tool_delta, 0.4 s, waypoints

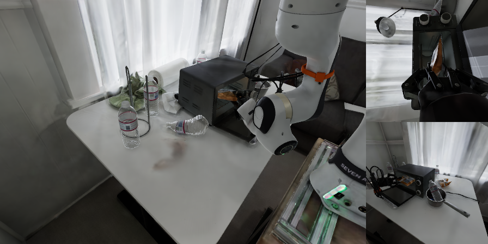R 258 402 681, -18 11 98, 4 99 -11, 40. Camera 530, 4 63 77, 100 -7 0

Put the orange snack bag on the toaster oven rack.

R498515506498500502499
